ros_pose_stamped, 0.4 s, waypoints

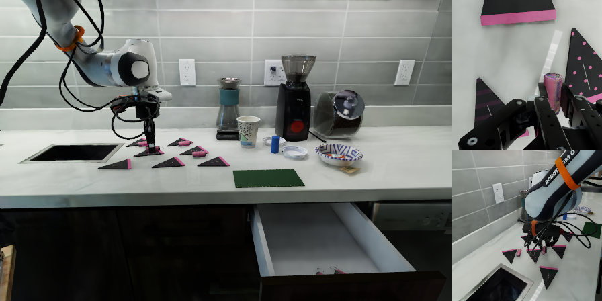R 506 373 35, -1 -1 -100, 32 95 -1, 19. Camera 261 -426 351, 53 76 -38, 82 -58 0
pose: {position: {x: 0.5064, y: 0.3725, z: 0.0351}, orientation: {x: -0.160, y: -0.987, z: 0.004, w: 0.003}}
gripper: {position: 0.0192}

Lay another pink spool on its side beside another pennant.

pose: {position: {x: 0.5048, y: 0.3710, z: 0.0243}, orientation: {x: -0.173, y: -0.985, z: -0.001, w: 0.004}}
gripper: {position: 0.0000}
